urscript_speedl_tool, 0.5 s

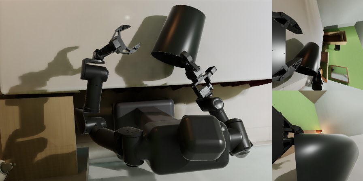R 462 1298 104, -54 -3 84, -23 97 -12, 11. L 217 1315 204, 85 21 48, 49 0 -87, 94. Camera 2147, 16 99 -7, 99 -16 0

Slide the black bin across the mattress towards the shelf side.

speedl(in_tool([-0.001, 0.000, 0.002, 0.00, 0.01, 0.00]), a=5) # right
rq_move(255) # right
speedl(in_tool([-0.003, 0.002, 0.007, 0.02, 0.00, 0.01]), a=5) # left
rq_move(0) # left
